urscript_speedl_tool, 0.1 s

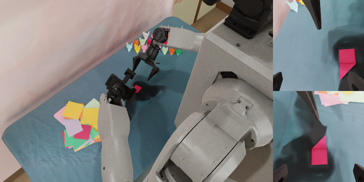R 23 913 666, -44 64 -63, -82 0 57, 89. L -64 899 603, 18 61 78, 82 35 -46, 89. Camera 1000, 0 85 53, 100 0 0

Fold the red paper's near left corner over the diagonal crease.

speedl(in_tool([0.009, 0.002, -0.007, 0.00, 0.00, 0.00]), a=5) # right
rq_move(0) # right
speedl(in_tool([0.002, 0.000, -0.007, 0.00, 0.00, 0.00]), a=5) # left
rq_move(3) # left
